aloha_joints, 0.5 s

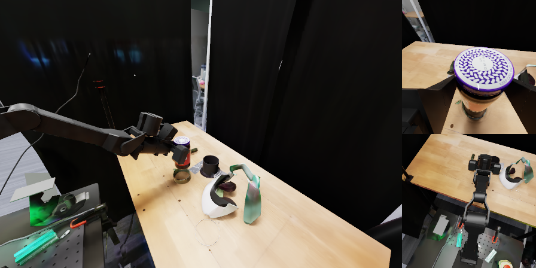R joints 15 112 71 12 0 0, 536 141 165, 85 22 -47, 25 -97 0, 66. Camera 332 -320 501, 48 74 -47, 85 -53 3
[0.259, 1.947, 1.244, 0.207, 0.006, 0.005, 0.77]

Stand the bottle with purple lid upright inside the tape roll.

[0.260, 1.935, 1.210, 0.222, 0.004, 0.004, 0.29]
